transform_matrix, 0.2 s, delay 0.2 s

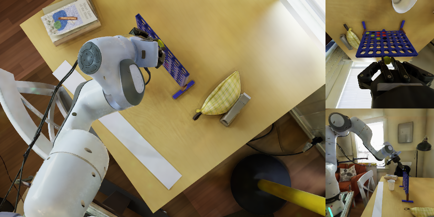R 664 95 273, 51 -21 -83, 39 92 1, 31. Camera 400 -70 1266, 10 6 -99, 49 -87 0
matrix: -0.768 0.386 0.512 0.664 0.325 0.923 -0.208 0.095 -0.553 0.006 -0.833 0.273; gripper: 0.031

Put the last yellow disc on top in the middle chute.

matrix: -0.758 0.377 0.532 0.672 0.306 0.926 -0.220 0.094 -0.576 -0.004 -0.818 0.273; gripper: 0.017
